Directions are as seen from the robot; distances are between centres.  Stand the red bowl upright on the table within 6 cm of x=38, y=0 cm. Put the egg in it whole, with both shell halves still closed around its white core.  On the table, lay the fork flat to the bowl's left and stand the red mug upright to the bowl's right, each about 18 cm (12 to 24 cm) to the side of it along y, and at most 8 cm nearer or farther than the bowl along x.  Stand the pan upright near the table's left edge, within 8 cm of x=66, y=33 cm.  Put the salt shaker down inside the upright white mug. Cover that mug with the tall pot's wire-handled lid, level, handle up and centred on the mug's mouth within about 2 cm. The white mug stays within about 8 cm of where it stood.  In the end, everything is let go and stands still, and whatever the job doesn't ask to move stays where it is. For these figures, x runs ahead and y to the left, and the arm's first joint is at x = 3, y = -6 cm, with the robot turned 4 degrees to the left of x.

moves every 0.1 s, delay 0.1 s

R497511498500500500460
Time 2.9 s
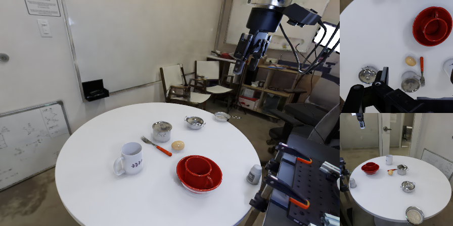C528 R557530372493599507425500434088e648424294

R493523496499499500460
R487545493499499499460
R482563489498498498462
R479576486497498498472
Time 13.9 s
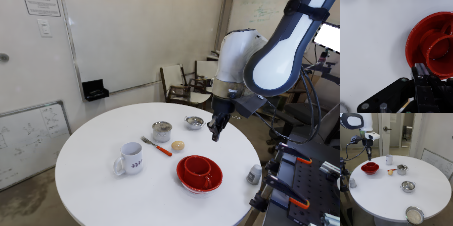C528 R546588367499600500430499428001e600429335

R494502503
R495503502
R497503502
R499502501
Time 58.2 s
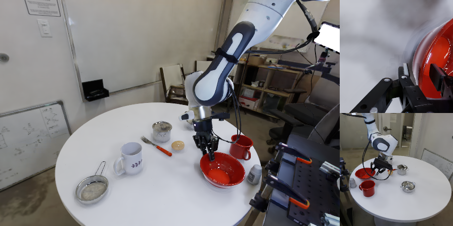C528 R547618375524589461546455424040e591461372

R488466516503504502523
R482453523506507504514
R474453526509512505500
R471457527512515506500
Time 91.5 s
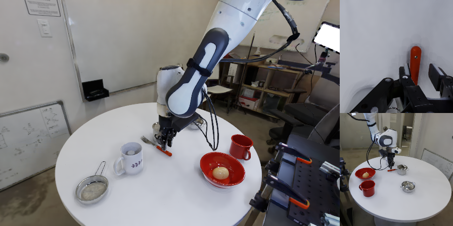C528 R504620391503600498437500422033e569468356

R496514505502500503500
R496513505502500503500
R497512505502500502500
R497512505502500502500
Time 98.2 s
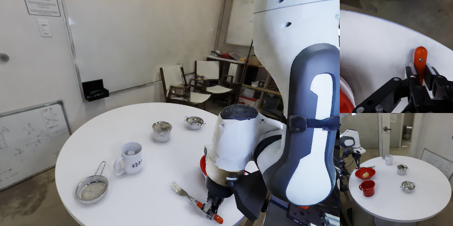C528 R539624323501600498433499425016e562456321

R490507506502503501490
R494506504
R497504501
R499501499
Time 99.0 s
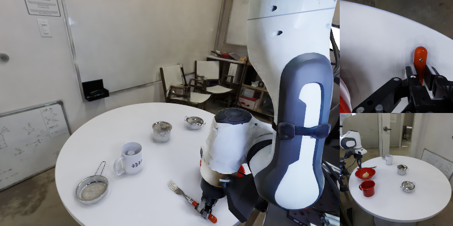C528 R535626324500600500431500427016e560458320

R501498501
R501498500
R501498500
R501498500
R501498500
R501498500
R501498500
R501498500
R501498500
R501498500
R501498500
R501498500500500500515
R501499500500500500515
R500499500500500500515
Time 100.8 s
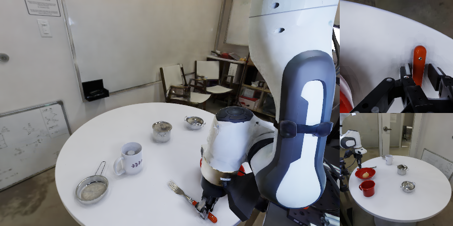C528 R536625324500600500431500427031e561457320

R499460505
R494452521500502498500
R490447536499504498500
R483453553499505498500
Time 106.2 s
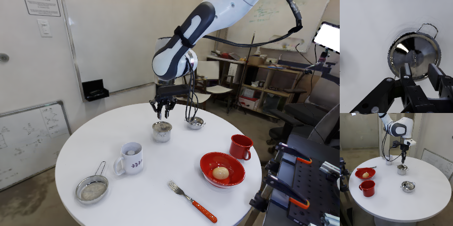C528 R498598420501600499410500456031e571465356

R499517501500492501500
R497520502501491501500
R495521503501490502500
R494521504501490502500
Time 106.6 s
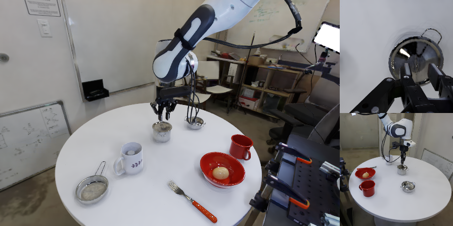C528 R499601419502600499414501449031e571466357

R494520505501491502500
R494516507501493502500
R494516508501494502500
R493516509501494502500
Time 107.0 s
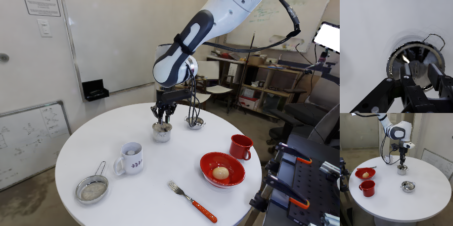C528 R499604418502600498417501444031e570468357

R493517509502494502500
R492515510502495502500
R492513510502496502500
R491510510501497502500
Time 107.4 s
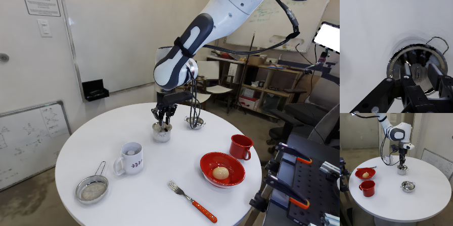C528 R500606418502600499419501441031e570469358

R491509510501498502500
R491508510501498502500
R491508510501498502500
R493508509
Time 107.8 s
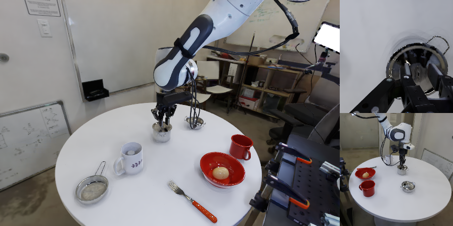C528 R499607419502600499420501440031e570470358

R495507506
R497504503
R498501501
R498499499
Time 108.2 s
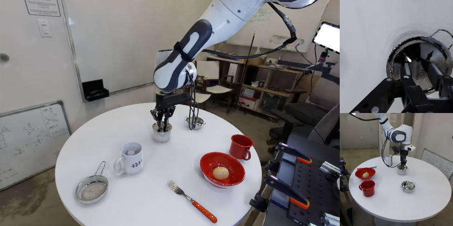C528 R498609421500600499421500439031e570472360

R500498498
R501499498
R502499499
R502499499
R502499499
R502499499
R502499499
R502499499
R502499499
R502499499
R502499499
R502499499
R502499499
R502499499
R502499499
R502499499500500500469
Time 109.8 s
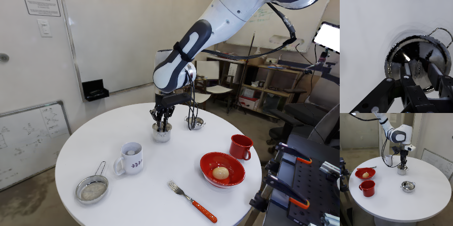C528 R497609421500600499421500439031e570473360

R501498499500500500469
R501498499500500500474
R501499499500500500484
R501499499500500500494
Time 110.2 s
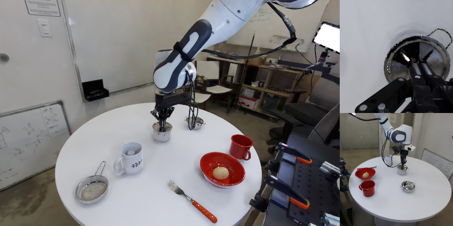C528 R497609420500600500421500439002e570472360

hold
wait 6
R499493500
R499487499
R491477484
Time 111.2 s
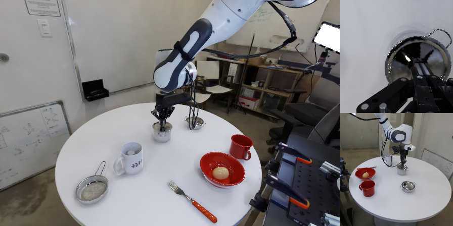C528 R497608420500600500421500439002e570471359

R485470469
R477469448
R472470434
R470474426
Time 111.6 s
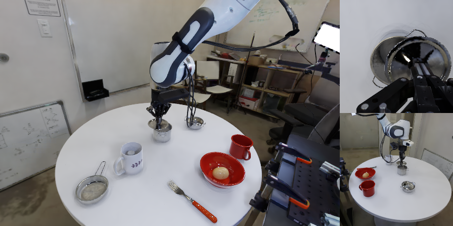C528 R491600412499600501422499437002e569466355

R471476426499503498498
R472478428499503498498
R473480431499503498498
R473489433499503498498
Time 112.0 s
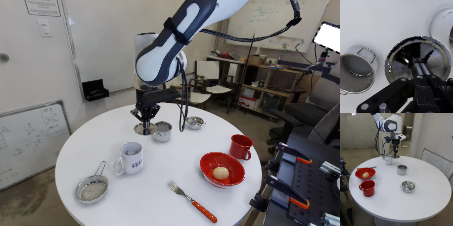C528 R480593389499600500422499437002e566460344

R473498435500503498498
R480514453
R488527471
R494531491
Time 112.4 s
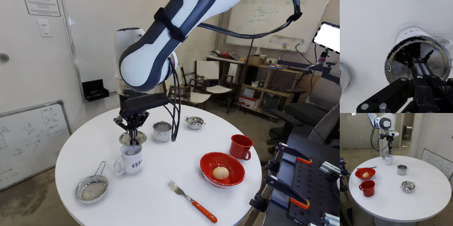C528 R472592368500600500422499438002e563459336

R496531504
R493522509
R490514508
R488508507
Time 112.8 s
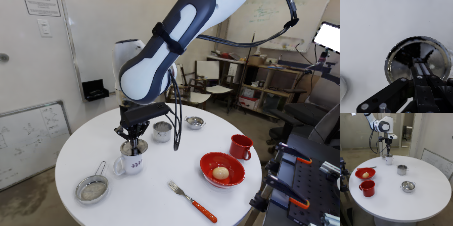C528 R474598367502600499422501438002e562462335

R487506506
R488506506
R488506506
R490507505
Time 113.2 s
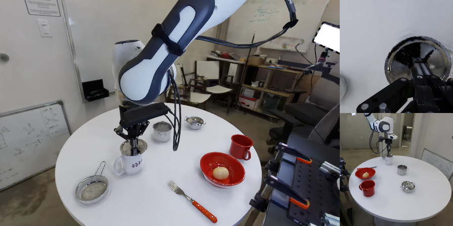C528 R473599368501600500421501438002e561462335

R493506503
R495504501
R497501499
R499499498
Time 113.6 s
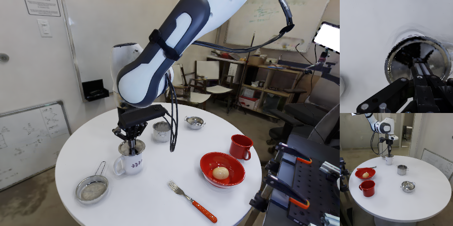C528 R471601369501600500420501439002e560465336

R501498498
R502498498
R502498499
R502498499
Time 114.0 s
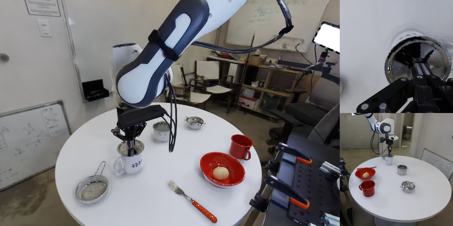C528 R470600369500600500420500439002e560465337

R502498500
R503498500
R502498500
R502498500
R502498499
R502498499
R502498499
R503498499
R503499499
R503499499
R503500499
R502500499
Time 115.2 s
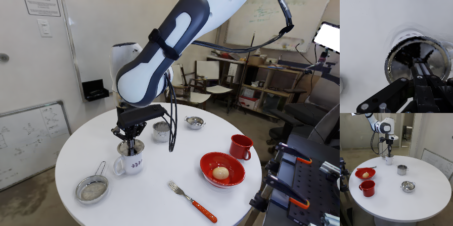C528 R470600369500600500420500439002e560465336

hold
hold
hold
hold
R500500500500499500540
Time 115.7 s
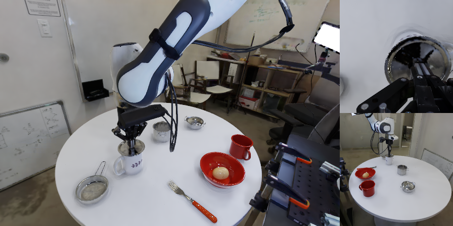C528 R471600369500600500420500439002e560465336

R500500500500499500540
R500500500500499500540
R500500500500500500540
R500489500499500500540
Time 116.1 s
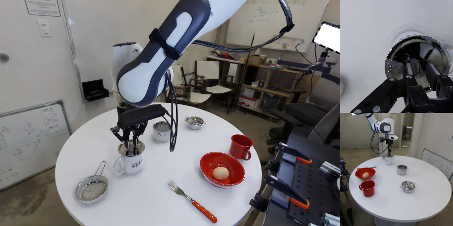C528 R471600369500600500421500439030e560464336

R500478500499500500540
R501458500499500500540
R502442499499500500534
R503440499499500500525
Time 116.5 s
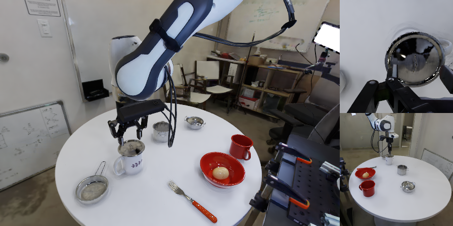C528 R470592369500600500420500439073e563460336

R504444498499500500515
R505465497499499500506
R505484497
R504499498
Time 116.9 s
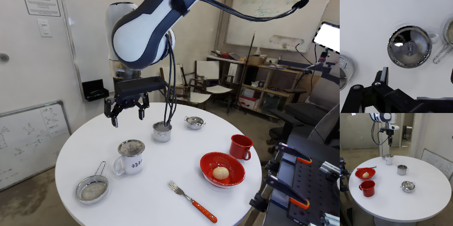C528 R470577369500600500420500440088e567453334

R502505499
R500505500
R498503500
R496502501
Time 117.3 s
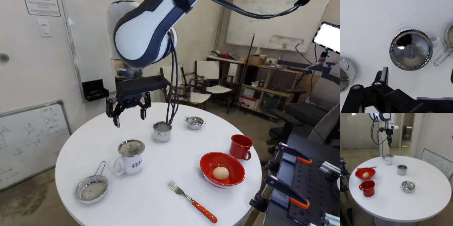C528 R472577369501600500421500439088e568451334

R496502501
R496502501
R496502501
R496501501
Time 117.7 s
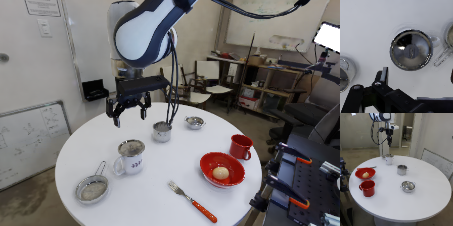C528 R472577369501600500421500439088e568452334

R496501500
R495500500
R495500500
R496500501
R498500501
hold
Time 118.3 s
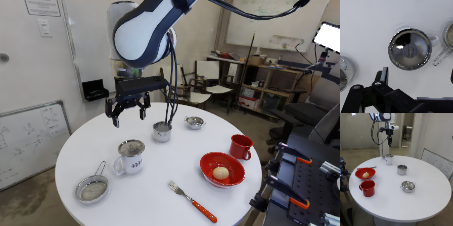C528 R471577369500600499421500439088e568452334

hold
hold
hold
hold
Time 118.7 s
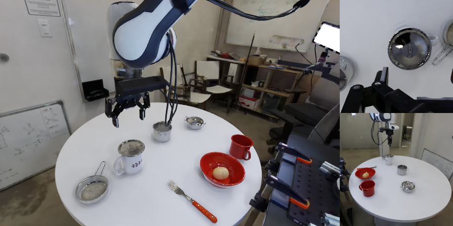C528 R471578369500600499421499439088e568452334

hold
hold
hold
hold
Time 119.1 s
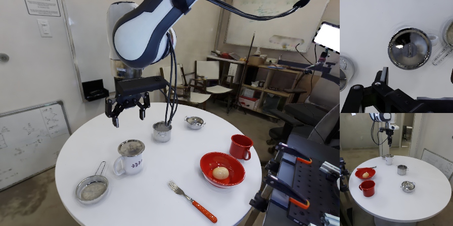C528 R471578369500600499421499439088e568452334

hold
hold
hold
hold
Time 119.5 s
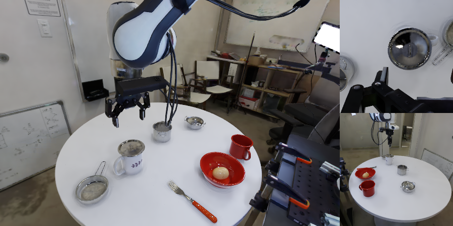C528 R471578369500600499421499439088e568452334

done
